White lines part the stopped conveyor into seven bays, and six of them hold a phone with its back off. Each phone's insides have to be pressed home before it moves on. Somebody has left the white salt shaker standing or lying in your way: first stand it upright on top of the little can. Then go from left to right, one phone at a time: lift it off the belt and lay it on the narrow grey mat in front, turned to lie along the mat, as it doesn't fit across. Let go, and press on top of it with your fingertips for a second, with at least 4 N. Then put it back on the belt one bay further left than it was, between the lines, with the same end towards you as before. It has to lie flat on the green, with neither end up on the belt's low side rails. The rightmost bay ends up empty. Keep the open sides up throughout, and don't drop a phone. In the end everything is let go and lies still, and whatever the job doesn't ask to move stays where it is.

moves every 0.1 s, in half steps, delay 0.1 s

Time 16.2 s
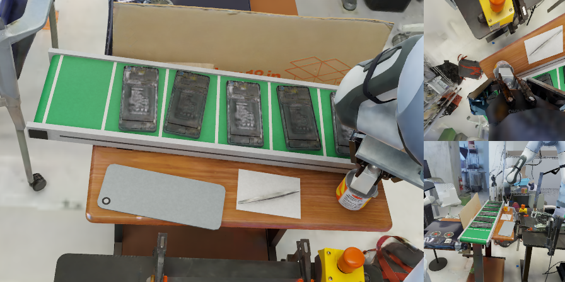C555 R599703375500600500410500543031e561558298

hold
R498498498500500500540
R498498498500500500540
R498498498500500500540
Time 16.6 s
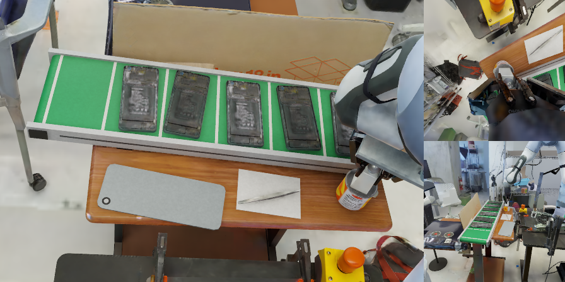C555 R599703375500600500410500543036e561558298

R498498498500500500540
R498482498500500500539
R498466498500500500530
R498426498500500500521
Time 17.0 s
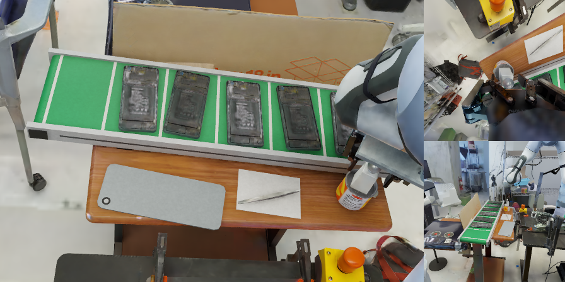C555 R599703375500600501410500543072e560558297

R497388493498500502512
R481384495496498501500
R466394495
R424430508496492499500
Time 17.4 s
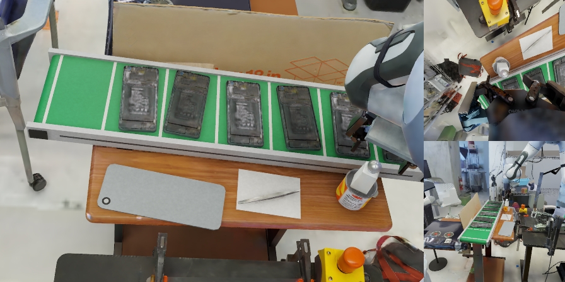C555 R598691377500600502409499542088e558555292

R385464520494488499500
R351486531494484499500
R336498536492484497500
R334498538492484497500
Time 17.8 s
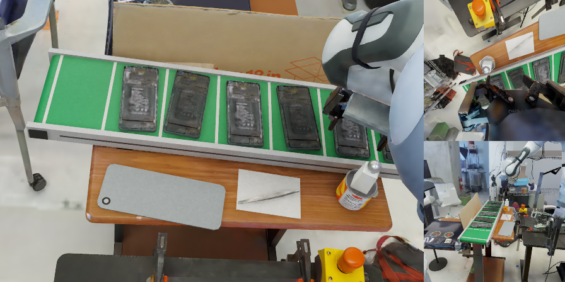C555 R582685383498600503406497535088e554552289

R339498541493484495500
R345498546493484495500
R350500553493484495500
R351504557493484495500
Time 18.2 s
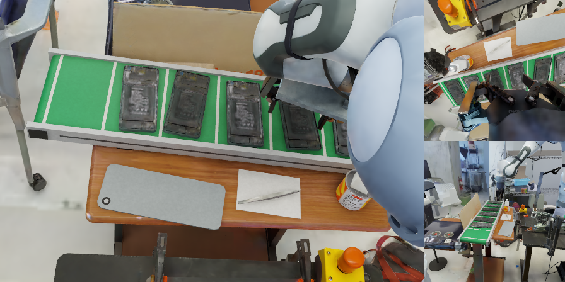C555 R552684392498600503403497524088e547553292

R351506559493484495500
R350508561493484495500
R350508563493484495500
R350510565493484493500
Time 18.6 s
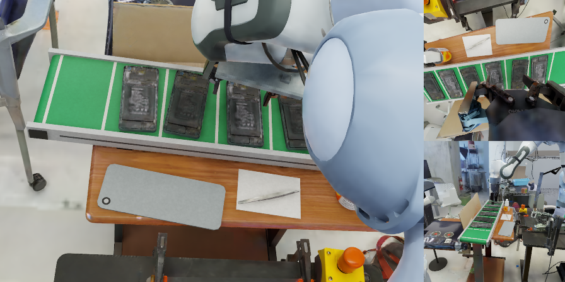C555 R530684399497600503401497514088e543556297

R349512567495484493500
R349540569495484493500
R349568571495484491500
R370600564495486491500
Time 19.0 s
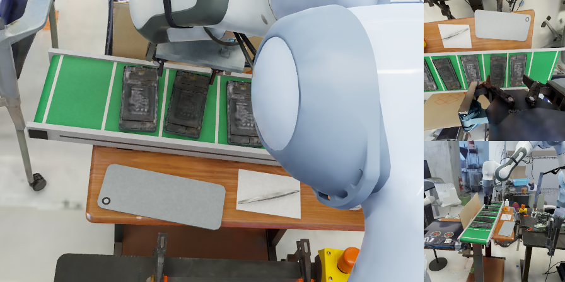C555 R506685408496600502400496504088e536563306

R387620559495490491500
R430612543495494491500
R464592535497498491500
R489554529499502492500
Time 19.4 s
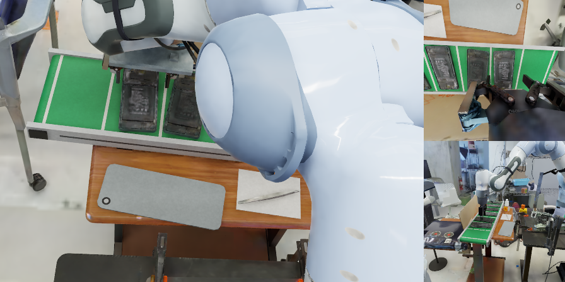C555 R488701413497600500400497497088e529575317

R502524525501502492500
R505504519503502492500
R506498513501502492500
R507498507501502492500
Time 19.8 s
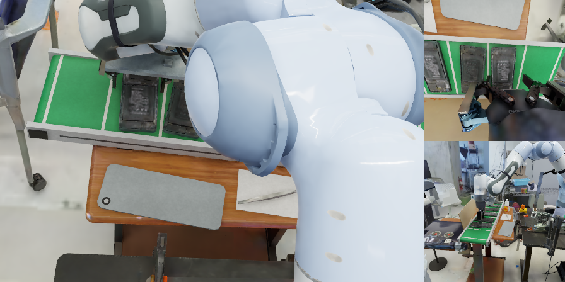C555 R487706416497600499400497496088e527580321

R507500505501502492500
R506502501499502494500
R502504498499502494500
hold
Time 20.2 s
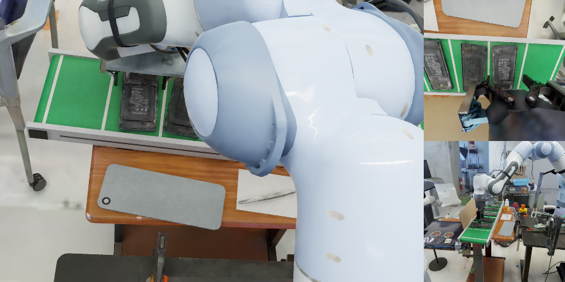C555 R488705417499600501400499497088e527580321

hold
hold
hold
hold
